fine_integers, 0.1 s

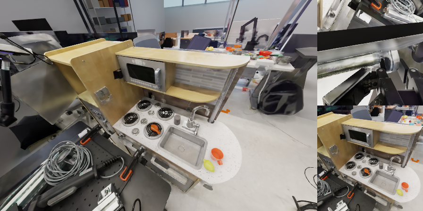R 252 399 350, -12 -63 -77, -83 -35 43, 26. Camera 291 -296 574, 58 44 -68, 55 -83 -7
25235,39947,35035,21371,-12261,2882,2564

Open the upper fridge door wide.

23449,44623,34622,19913,-13955,1628,4
